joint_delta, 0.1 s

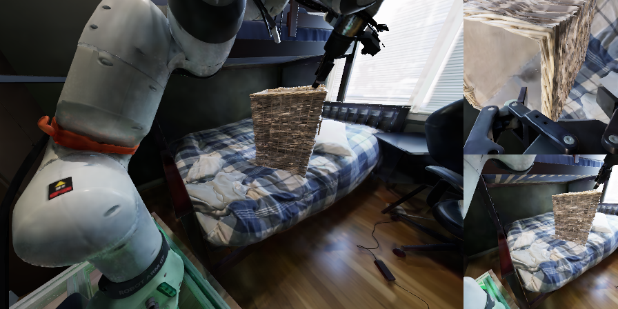R joints -6 37 -29 -54 53 93 -135, 757 -150 518, 36 45 -81, -87 -15 -47, 88. Camera 24 -305 550, 65 60 -46, 64 -76 -9

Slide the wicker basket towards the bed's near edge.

R494542520531506502504500
